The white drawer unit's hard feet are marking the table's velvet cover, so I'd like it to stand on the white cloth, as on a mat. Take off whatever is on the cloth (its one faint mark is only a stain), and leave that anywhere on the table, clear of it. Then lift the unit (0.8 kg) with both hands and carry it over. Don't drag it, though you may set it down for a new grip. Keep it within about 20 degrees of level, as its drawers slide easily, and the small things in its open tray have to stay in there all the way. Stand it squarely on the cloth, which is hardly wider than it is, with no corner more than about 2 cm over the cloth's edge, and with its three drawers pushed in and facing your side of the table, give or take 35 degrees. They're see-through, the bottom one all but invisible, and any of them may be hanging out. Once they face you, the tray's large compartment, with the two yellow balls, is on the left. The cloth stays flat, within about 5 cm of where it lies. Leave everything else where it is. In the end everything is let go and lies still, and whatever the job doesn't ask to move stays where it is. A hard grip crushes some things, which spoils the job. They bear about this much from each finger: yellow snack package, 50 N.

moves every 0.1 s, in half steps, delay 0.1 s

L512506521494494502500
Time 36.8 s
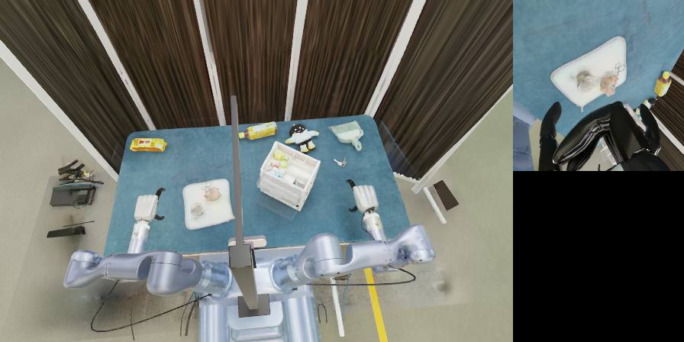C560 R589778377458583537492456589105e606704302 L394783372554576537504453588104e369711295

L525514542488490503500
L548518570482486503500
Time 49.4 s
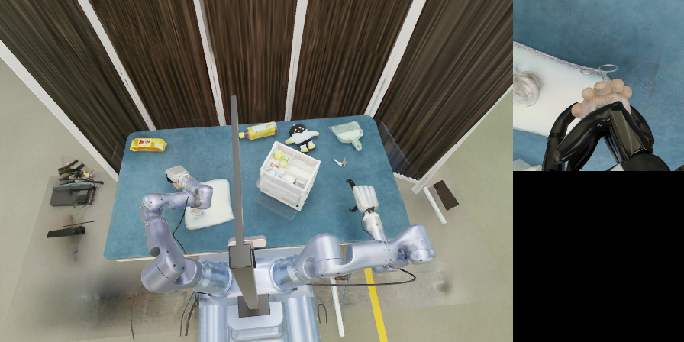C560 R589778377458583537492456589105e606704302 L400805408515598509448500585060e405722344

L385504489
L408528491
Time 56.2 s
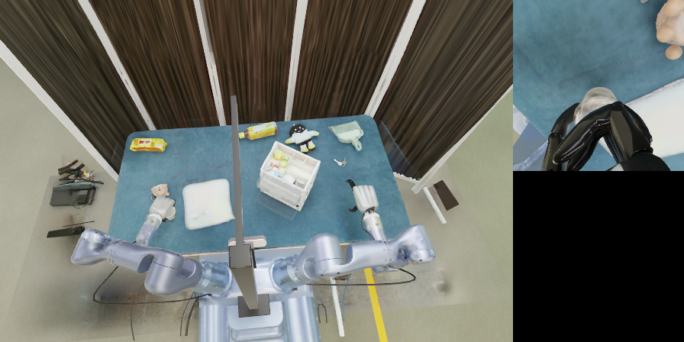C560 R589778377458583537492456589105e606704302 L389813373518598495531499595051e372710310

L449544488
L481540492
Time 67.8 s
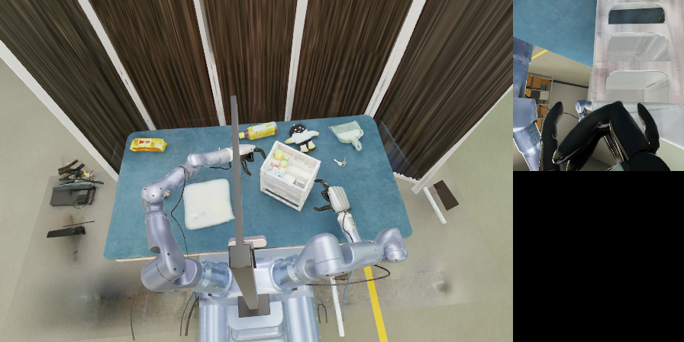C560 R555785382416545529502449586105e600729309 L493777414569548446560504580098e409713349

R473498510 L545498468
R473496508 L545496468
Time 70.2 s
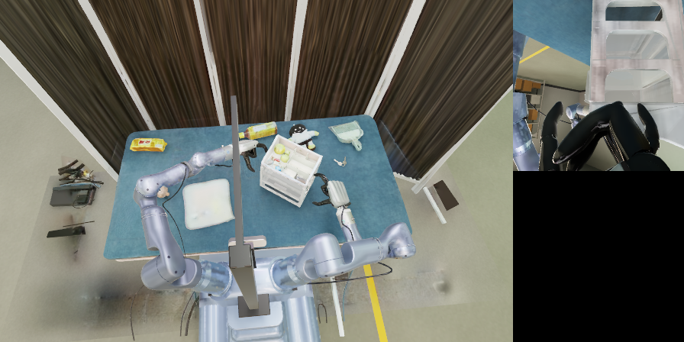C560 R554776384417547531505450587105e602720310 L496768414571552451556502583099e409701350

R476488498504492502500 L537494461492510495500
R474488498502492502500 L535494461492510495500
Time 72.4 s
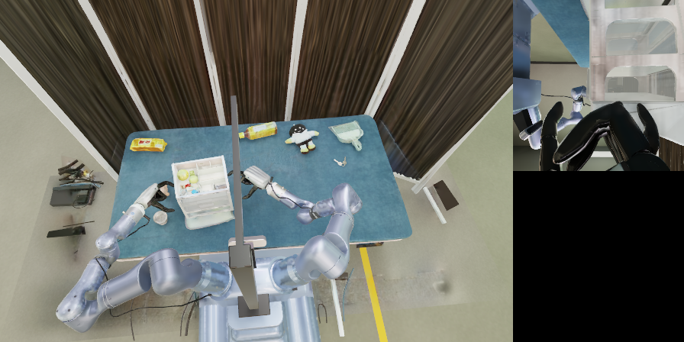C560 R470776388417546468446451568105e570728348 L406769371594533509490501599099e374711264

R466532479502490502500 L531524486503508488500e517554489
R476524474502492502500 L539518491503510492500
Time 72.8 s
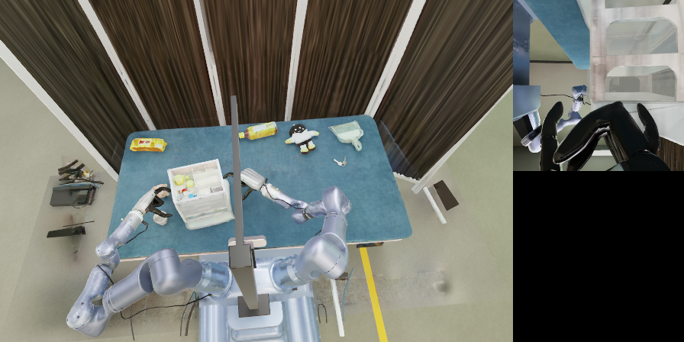C560 R466783389418546466445450567105e564733348 L403776369594532512487501599099e377718262

R486514475500492500500 L543498495503512492500
R486510475500492500500 L543494493501512492500
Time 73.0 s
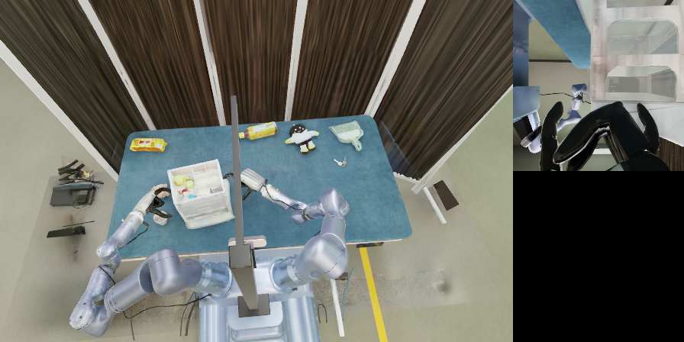C560 R466783389417545466446449566105e563735348 L403777370594531512487501599099e378720262

R486508473500492498500 L543492493500512494500
R486508473500492498500 L543492493500512494500
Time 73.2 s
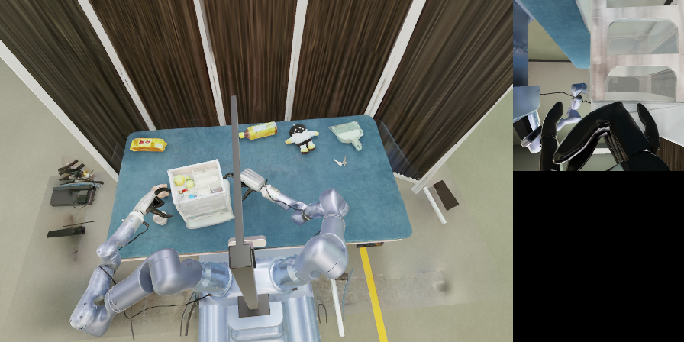C560 R466783389417544467446448566105e562736348 L403777370594531512487501599099e378720262

R486508473498492498500 L543492493500512494500
R486508473498492498500 L543492493500512494500
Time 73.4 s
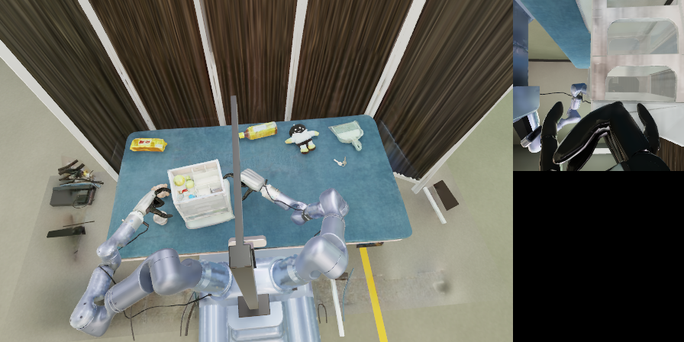C560 R466783389417545467446448566105e562736348 L403777370594531512487501599099e378720262

R486508473498492498500 L543492493500512494500
R486508475498492498500 L543492493502512494500
R501506486498492498500 L523494494502512494500
R516504499498492498500 L503496492501512492500
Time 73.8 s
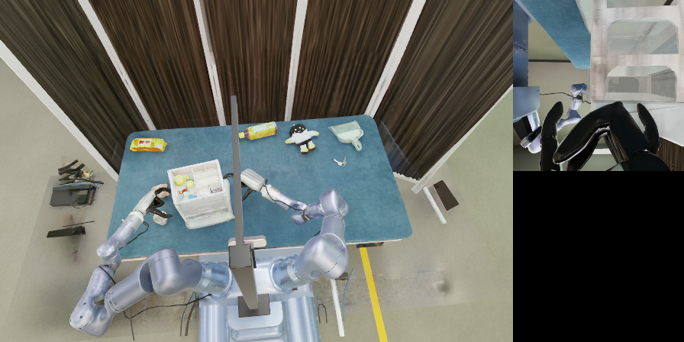C560 R466783389417544466445449566105e562735348 L403777370594531512487501599099e378720262

R536500507502494496500 L479494490500510494500
R551494516 L455492490500506498500
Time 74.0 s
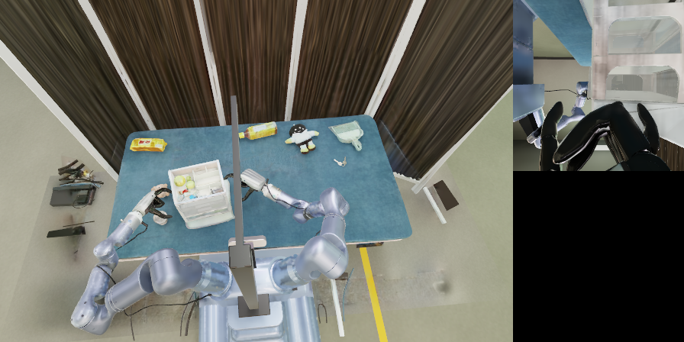C560 R468784388418544463443449565105e563734348 L403777368596529508492501600099e377721263

R561488521 L439488491
R559490517 L439484489
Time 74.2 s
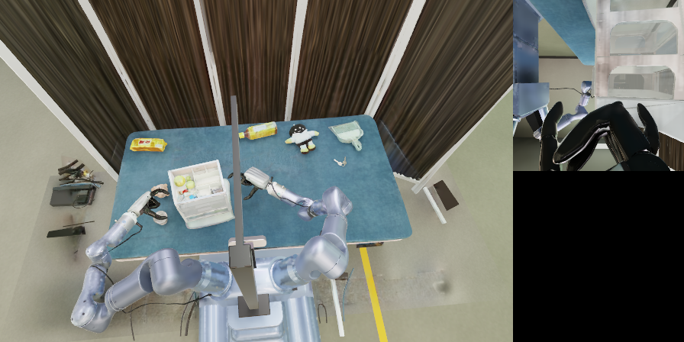C560 R473782390419545463442449564105e565732348 L397776367596528506493501600099e377721264

R535496509 L464490493
R512500503 L490494499
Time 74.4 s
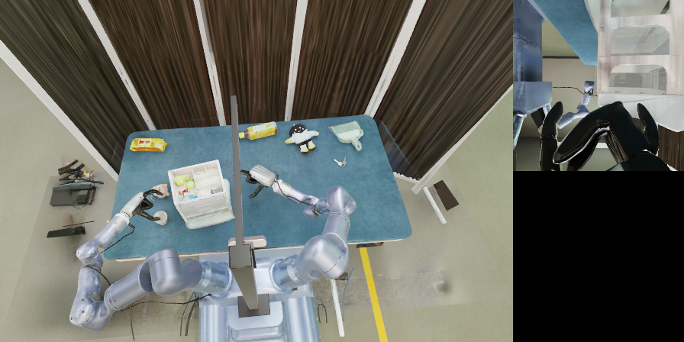C560 R478781392419545463442449564105e568731348 L392775366596528506493501600099e376720264

L504496502
hold
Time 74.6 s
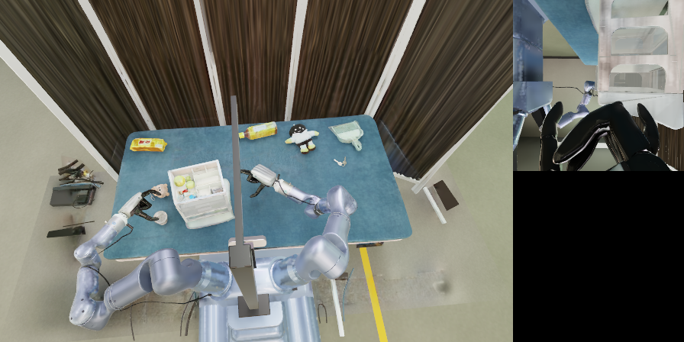C560 R479781392419545463442449564105e568731348 L391775366596528506493501600099e376720264

hold
hold
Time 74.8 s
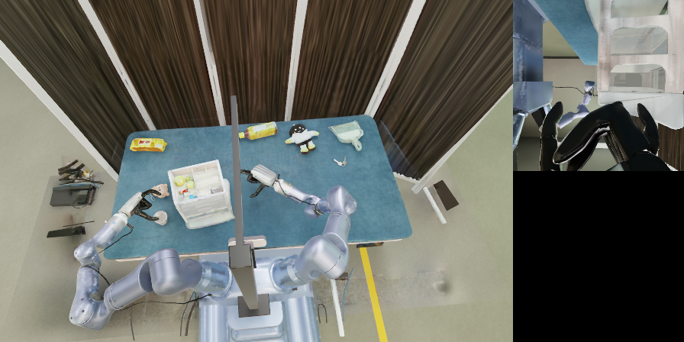C560 R479781392419545463442449564105e568731348 L391775366596528506493501600099e376720264

hold
hold
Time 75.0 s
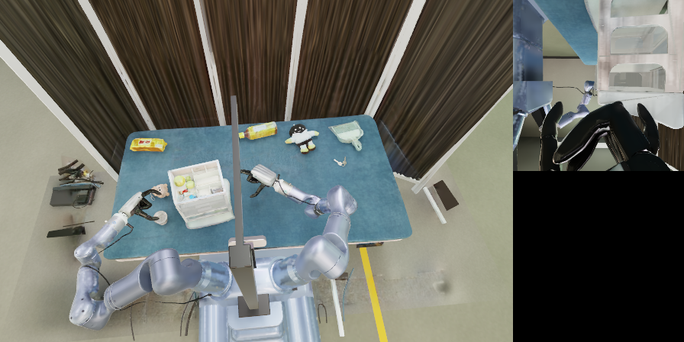C560 R479781392419545463442449564105e568731348 L391775366596528506493501600099e376720265

hold
hold
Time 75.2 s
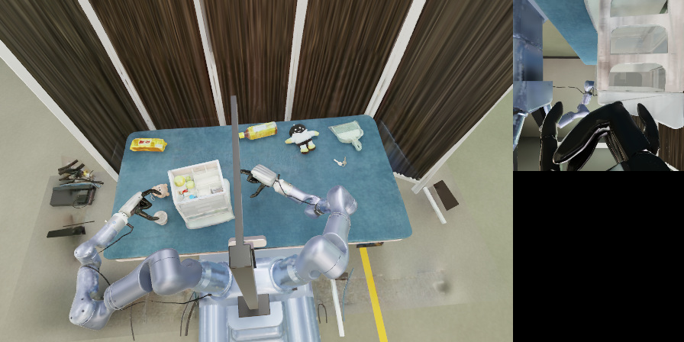C560 R479781392419545463442449564105e568730348 L391774366596528506493501600099e376720265

hold
hold
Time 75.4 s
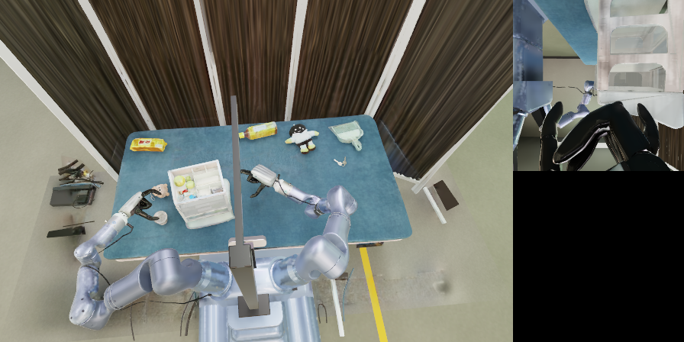C560 R479781392419545463442449564105e568730348 L391774366596528506493501600099e376720265

hold
hold
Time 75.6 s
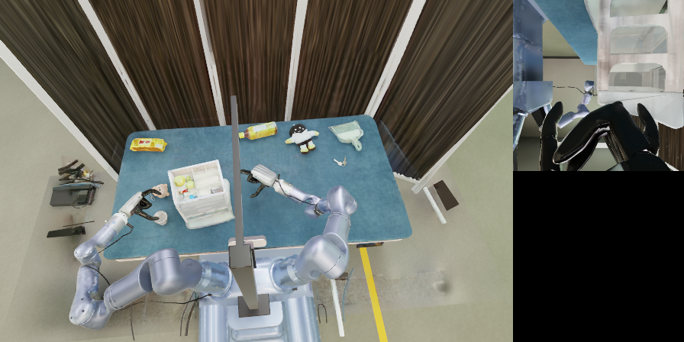C560 R479781392419545463442449564105e568730348 L391774366596528506493501600099e376720265

hold
hold
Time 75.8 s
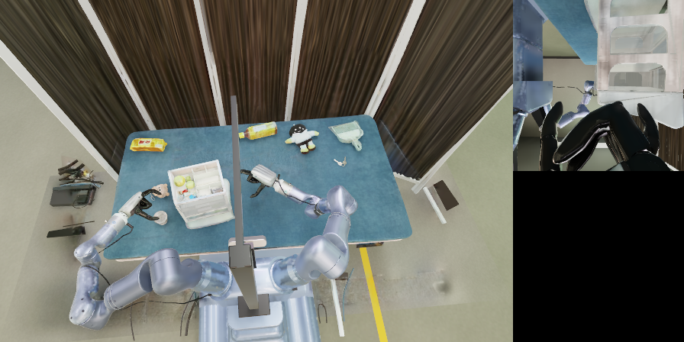C560 R479781392419545463442449564105e568730348 L391774366596528506493501600099e376720265

done
